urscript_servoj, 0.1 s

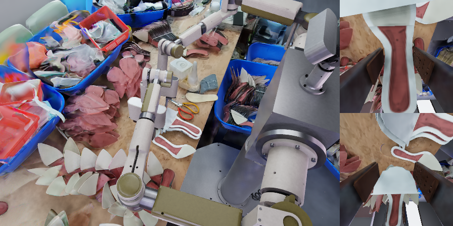R joints -4 75 -83 -81 -70 -34, 487 -28 192, -7 37 -93, -99 -16 1, 56. L joints 0 83 -82 -88 101 14, 466 128 213, -3 20 -98, -100 -2 3, 48. Camera 175 547 1073, 24 -53 -81, -91 -41 0
servoj([-0.0724, 1.3062, -1.4449, -1.4205, -1.2237, -0.5887]) # right
rq_move(85) # right
servoj([0.0085, 1.4458, -1.4287, -1.5444, 1.7705, 0.2459]) # left
rq_move(109) # left

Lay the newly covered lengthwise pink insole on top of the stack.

servoj([-0.0765, 1.3127, -1.4392, -1.4242, -1.2222, -0.5875]) # right
rq_move(159) # right
rq_move(178) # left
